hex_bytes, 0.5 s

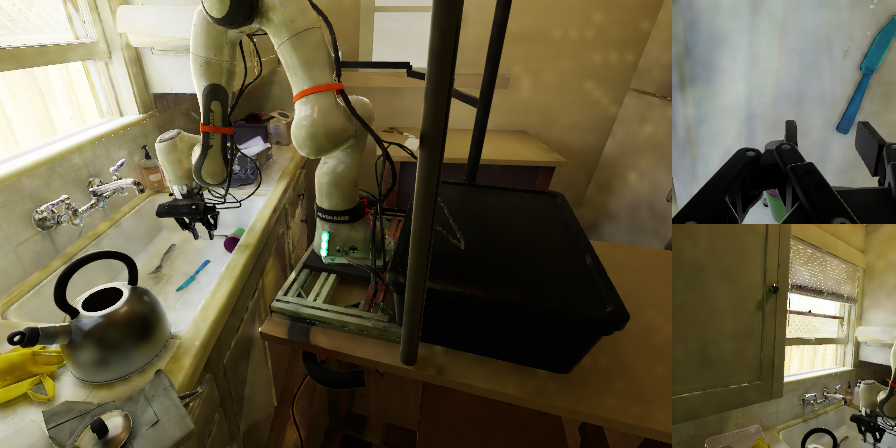R -426 601 941, 4 99 11, -100 4 3, 44. Camera 600, 0 51 86, 100 0 0

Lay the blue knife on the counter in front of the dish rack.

7329C5BEB7E78BB9DF783
